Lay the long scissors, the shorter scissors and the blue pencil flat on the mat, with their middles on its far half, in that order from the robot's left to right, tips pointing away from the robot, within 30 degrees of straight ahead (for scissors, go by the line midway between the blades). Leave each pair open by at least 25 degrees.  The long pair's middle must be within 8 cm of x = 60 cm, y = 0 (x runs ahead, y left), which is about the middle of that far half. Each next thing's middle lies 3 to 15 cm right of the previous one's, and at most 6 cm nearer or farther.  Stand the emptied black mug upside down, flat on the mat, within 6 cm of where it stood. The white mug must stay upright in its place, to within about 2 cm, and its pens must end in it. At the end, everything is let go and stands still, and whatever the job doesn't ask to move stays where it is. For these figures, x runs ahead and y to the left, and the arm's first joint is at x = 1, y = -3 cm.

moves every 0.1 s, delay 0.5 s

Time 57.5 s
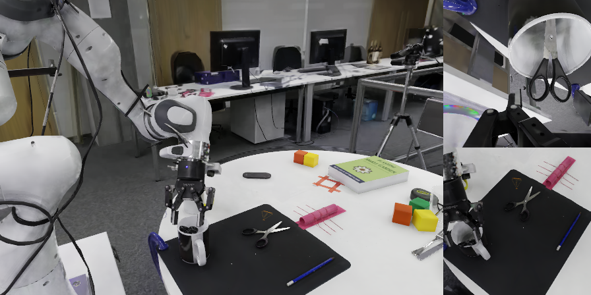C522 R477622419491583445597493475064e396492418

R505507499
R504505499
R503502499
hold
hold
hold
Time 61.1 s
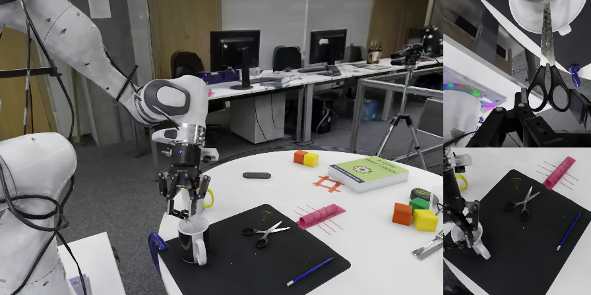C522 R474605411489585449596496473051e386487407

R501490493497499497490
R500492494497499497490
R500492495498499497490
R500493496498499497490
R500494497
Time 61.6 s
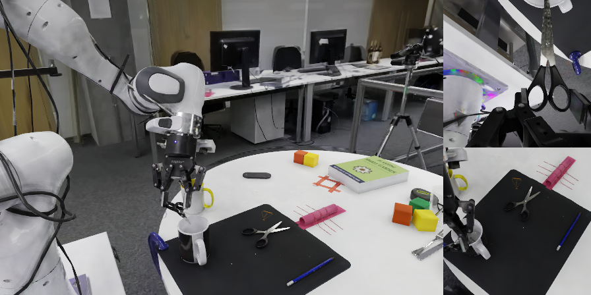C522 R473599407490585448596495474051e380488404

R500497498
hold
hold
hold
hold
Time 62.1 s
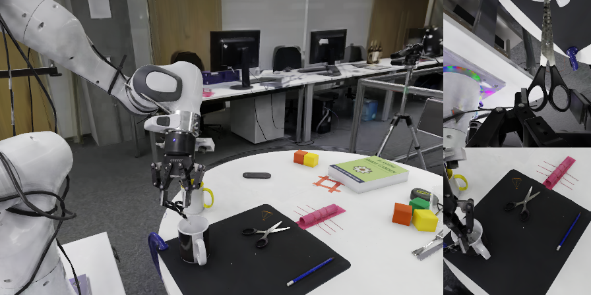C522 R473597406493584446597492475051e377489404

hold
R500501502
R500501502
R500501502
R500501502
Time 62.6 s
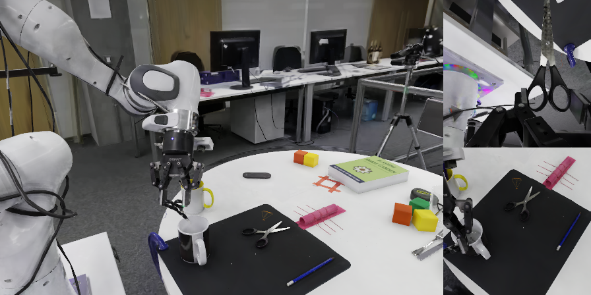C522 R472597406493584446597492475051e375490404

R500501502
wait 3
R502499501
R502499501
R502499501
R504498507502501498490
R507497514504503497490
R512496526508506495490
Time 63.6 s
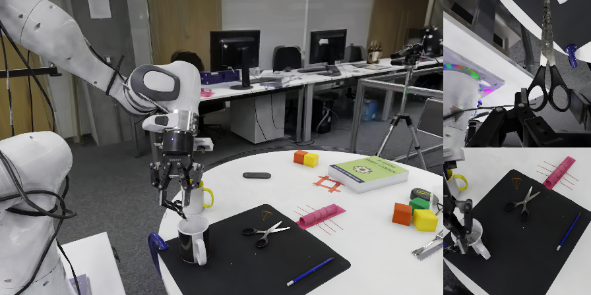C522 R472597406493584446597492475051e376490404

R517496537512508493490
R517498537512508493490
R522502539514509492490
R526506540515511492490
R528509540515511492490
R531515538515511493490e527495510
R533520537515511494490e532495511
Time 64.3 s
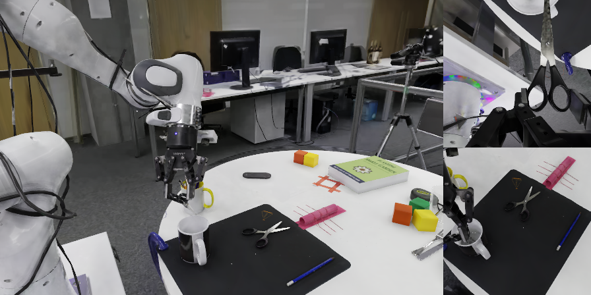C522 R477595415495589454595489469051e378489405

R533522534515511494490
R535525529515512494490
R536528527515512494490
R535530524515511495490
R535532521515511495490
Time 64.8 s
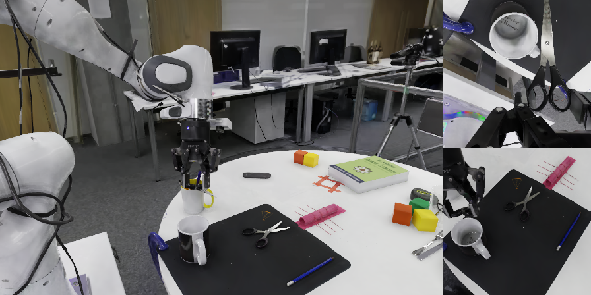C522 R487597426498595470590488457051e385487406

R535533518514511494490
R535534515514511494490
R524526512510509496490
R523527507508508496490e527507511
R525529504507508495490
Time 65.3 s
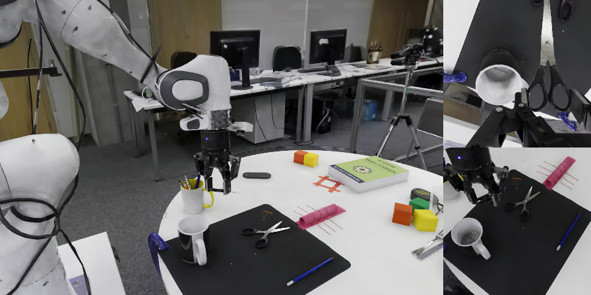C522 R502607433504599488581490443051e400486409

R529535501507508493490
R523531496504506494490
R524534489503506494490
R525537485503507494490
R528542482504508493490
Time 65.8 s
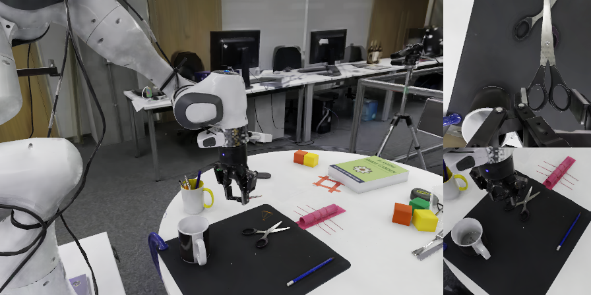C522 R514615436509600501573494432051e413486411

R521537482502506495490
R520538477501506495490
R520539474502507495490
R522543470504508494490
R515538472502506496490
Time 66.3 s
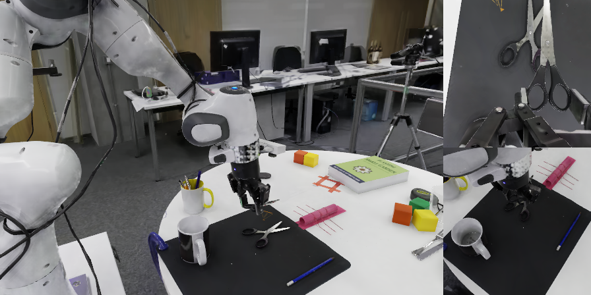C522 R524622435516598509566496425051e422490414

R513540469501506496490
R511539470501506496490
R509540471501505496490
R503536475499504498490
R499537479497502499490
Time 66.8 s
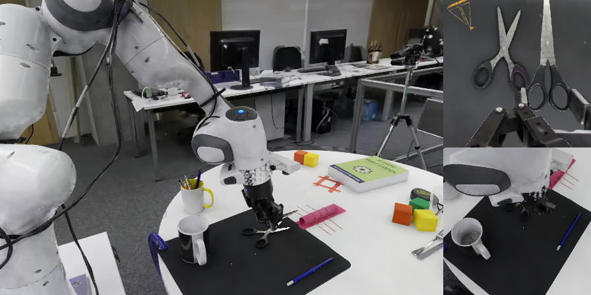C522 R534631428524596516558499418050e432495416

R495537484497502500490
R492538487497501501490
R491536487496501501490
R490535488496500502490
R489533489496500502490
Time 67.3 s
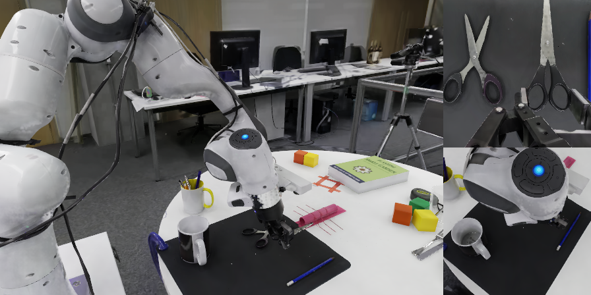C522 R540638421530593521552502415050e441499417

R489533490496500502490
R488533490496500502490
R487531490496500502490e511515507
R487529489497500503490e510514506
R487528488497500502490
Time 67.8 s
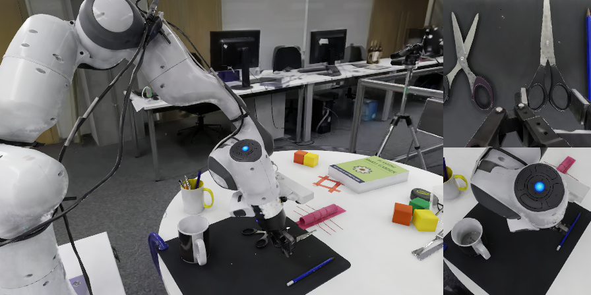C522 R541643420532593520551501414050e444503419

R488525488496500502490
R487524489496500502490
R486523490496500503490
R485523489496500503490
R485523489496500503490
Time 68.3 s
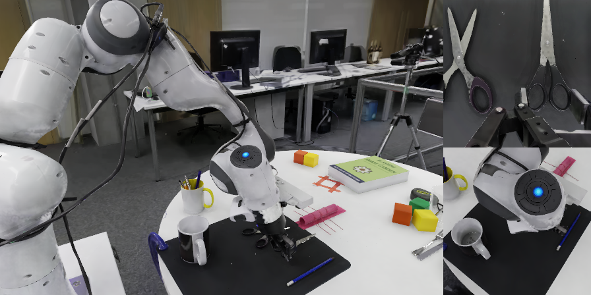C522 R542646420532593521552501414050e446505420

R485523488496501503490
R487520489496501502490
R490514491497501501490
R494506494
R498499497
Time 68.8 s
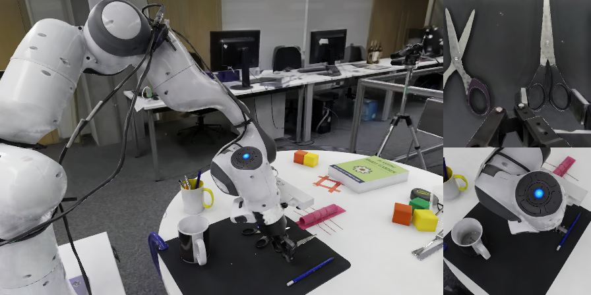C522 R541646420531593520552501414050e446506420

R498498497
R498498498
R498498498
R498498499
R498498499
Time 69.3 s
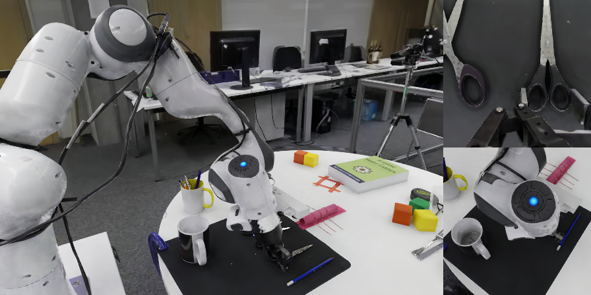C522 R539652418530594517551500414050e447508422

R498499500
R498499500
R498499500
R499499500
R499499501
R500499501
R500499502
R500499502
R500499502
R501498502501499500514
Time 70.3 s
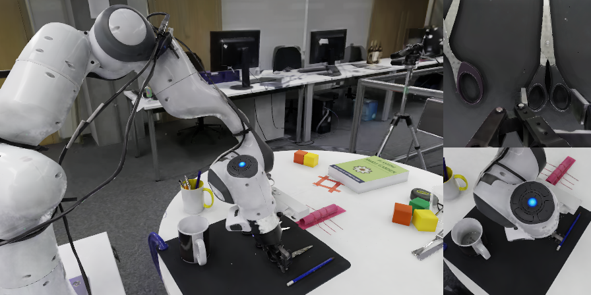C522 R538652417530594517551499414050e447508422

R501498502501499500512
R501496502501500500512
R501494502501500500505
R500492501
R500490501
R500492500
R500494499
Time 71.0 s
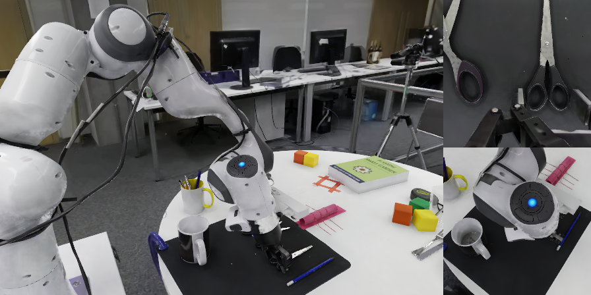C522 R538651417530594517551499414063e447508421

R500496497
R501498497
R501499497
hold
hold
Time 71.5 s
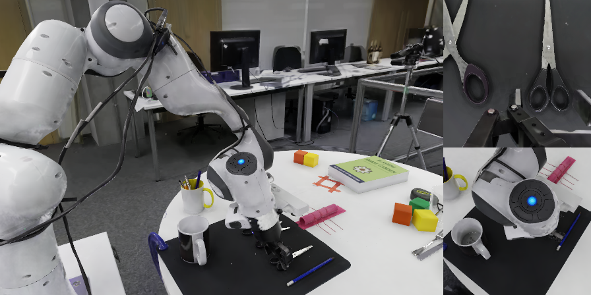C522 R538649418530593519551500414063e446506420

hold
hold
hold
hold
hold
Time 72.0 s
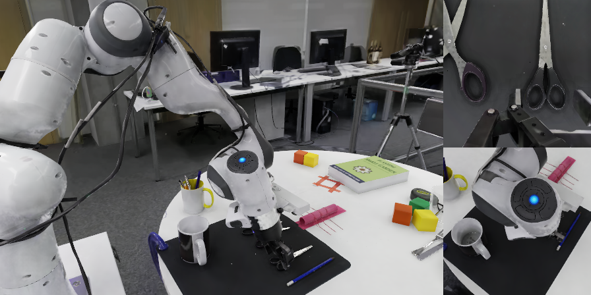C522 R538649417530594518552500414063e446506420

hold
R500501500500500500460
R500501500500500500460
R503501501502498497461
R506501501504497494471
R506501501504497494480
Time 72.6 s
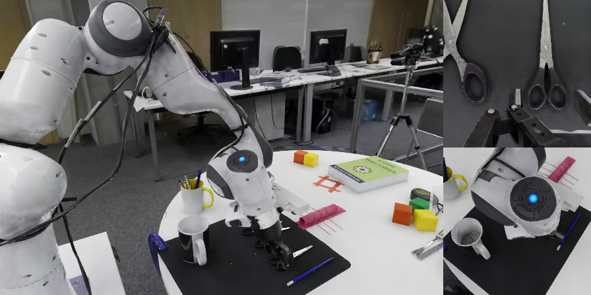C522 R538648417530594518551500414063e446506420

R506502501503497495490
R505504501502497497500
R504505502502498498500
R504507502
R504508502
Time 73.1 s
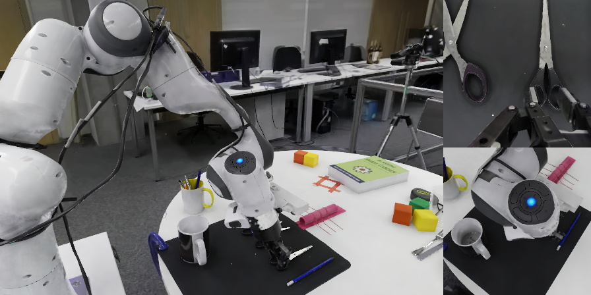C522 R538648417533592519552499415021e446506420

R504508502
R505509503
R505507504
R506506504
R506505505502498499500
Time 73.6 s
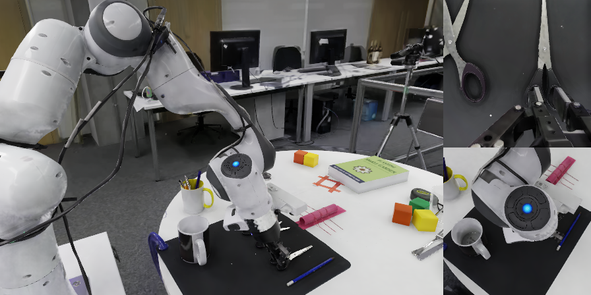C522 R538649417534592520552499415020e446506420

R507505505502498499500
R507505505502498499500
R507504503
R506504502
R503502501
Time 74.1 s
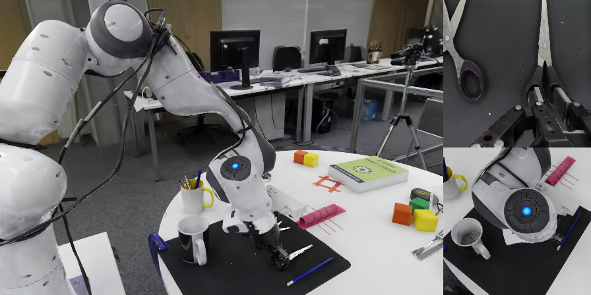C522 R538650417534592519552499415020e446507421

R501501502
R500501501
hold
hold
hold
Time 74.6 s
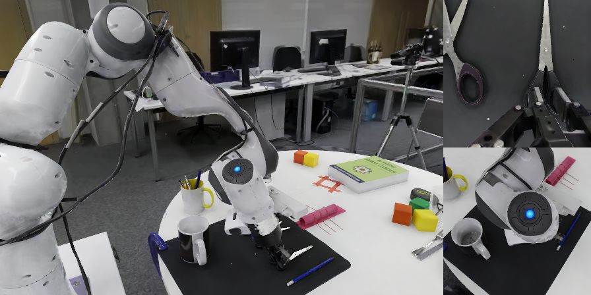C522 R539650417534591522554500416020e447508421

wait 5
R500502501500500500540
R500502501500500500540
R500504500500500500540
R501506496499500500536
R501506493499501500527
R500505492499501500519
R499505491498501500509
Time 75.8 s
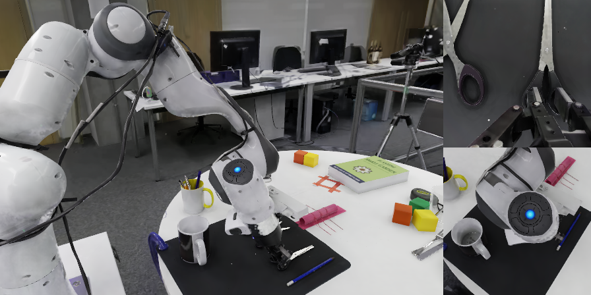C522 R539651419534591522554500416032e448508421

R499504490
R498504491
R498504491
R498504491
R498504491
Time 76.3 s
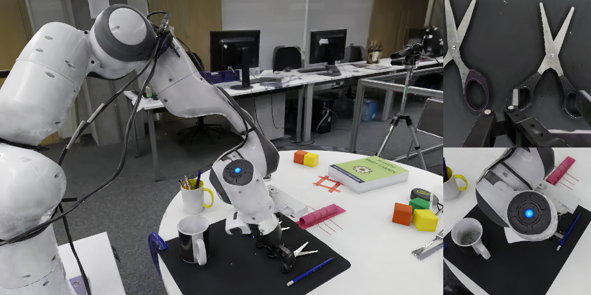C522 R540651420535591523554501416069e448508421

R498504491
R498504491
R498504491
R498504491
R498504491
R498504491
R498504491
R498503492498501501491
R498501492498501501491
R497497494498501501494
R495493498
R491486497499498502500
R488479496499497502500
R480475494501491503500
R472472493502486504500
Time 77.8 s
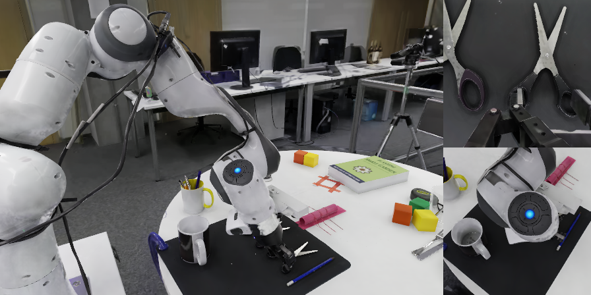C522 R541651419536591523554500416059e448508421

R463472494505480505500
R458473495507476506500
R455474495508474506500
R453474494509473505500
R453474495510472504500
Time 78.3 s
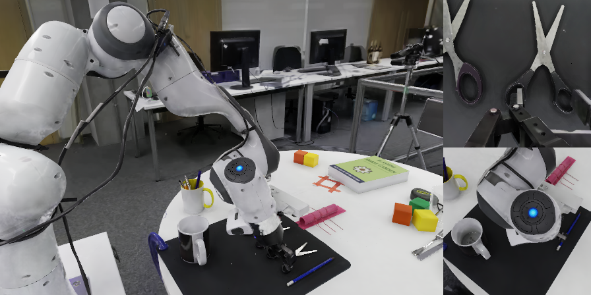C522 R539649416533592522560498420059e447506419

R452475496511472504500
R452476496512472503500
R452476496512473502500
R452477496513473501500
R452477497513474501500
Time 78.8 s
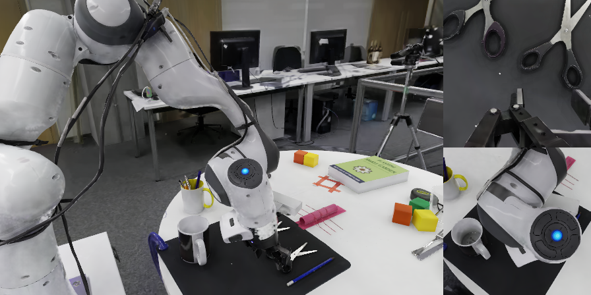C522 R528645412517592536583507445059e447497410

R452478497514474500500
R452478497515474499500
R452480497516475498500
R452480497516476498500
R453482498516477498500
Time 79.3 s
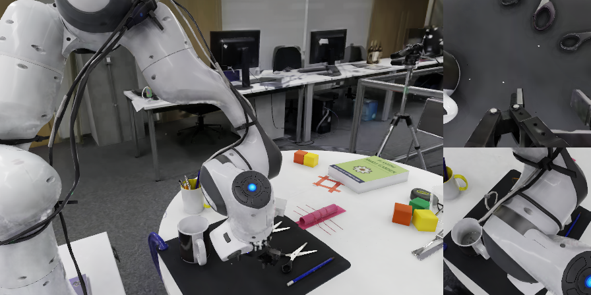C522 R515641408501586551597512477059e447492401

R457483500515479498500
R462485501512483498500
R467488502510486499500e497492484
R469490504509488499500
R472491505508490500500
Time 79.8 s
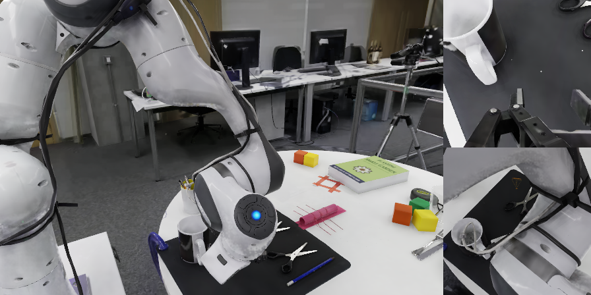C522 R504638406488577562599510506059e448490395

R474492504507491500500
R475492504506491501500
R475494504506492501500
R475495504506492501500
R478496503504493502500
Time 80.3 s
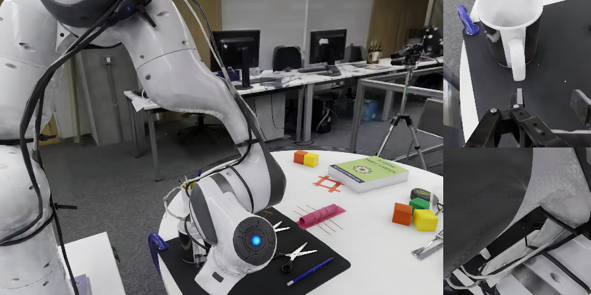C522 R496636406481570569597503524059e451490392

R481497502502495502500
R483496502501496503500
R485496502501497503500
R485495502501497503500
R486495501500498503500
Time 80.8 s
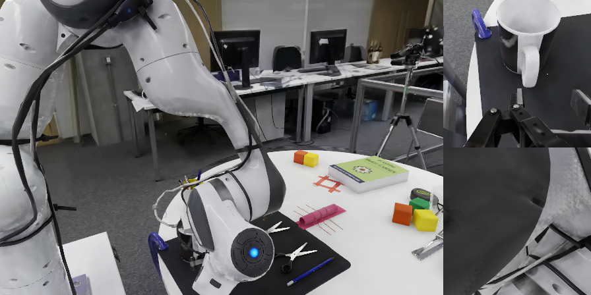C522 R493636407478565572595498531059e452491390

R488496501500498503500
R492495502
R495495502
R498495502
R500496502
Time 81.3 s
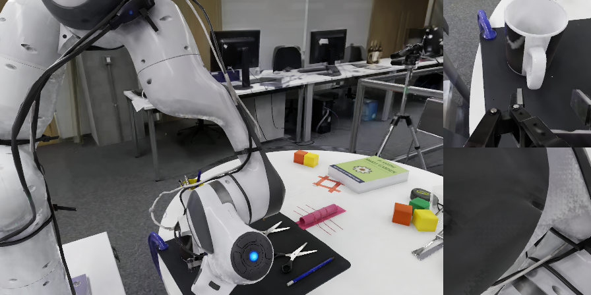C522 R490636407475565572594499534059e452491390

R501497502
hold
hold
hold
R500502498
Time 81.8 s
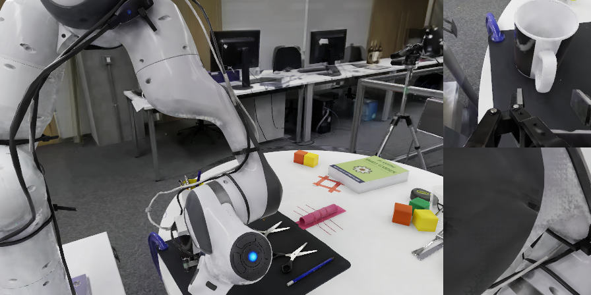C522 R488635407473564572594500535059e452491390

R500502498
R501502498
R501502498
R501502498
R501502498
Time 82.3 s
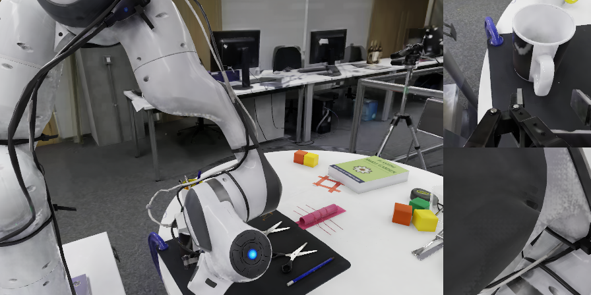C522 R488634407473564572594500534059e451490389

R501502498
R500502499
R500502499
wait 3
R499508506500499500487
R498513511500499500487
R498515514500498500490
R499516516
R500516515
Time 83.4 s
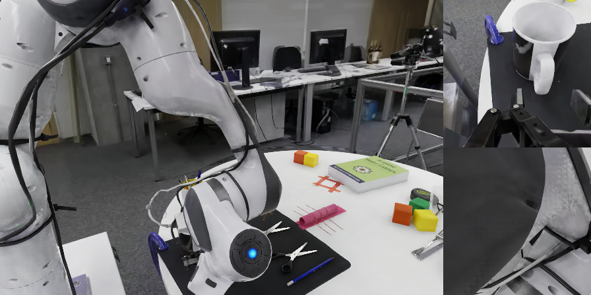C522 R488634407473564572594500534058e451490390

R503514514
R504512511
R505510510501501497500
R506510510502501497500
R505510511502501497500
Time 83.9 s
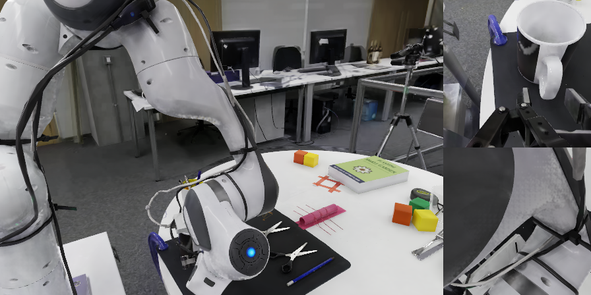C522 R486638411471564571593503536046e452492392

R505510510
R505509509
R505507508
R506506507
R507505506
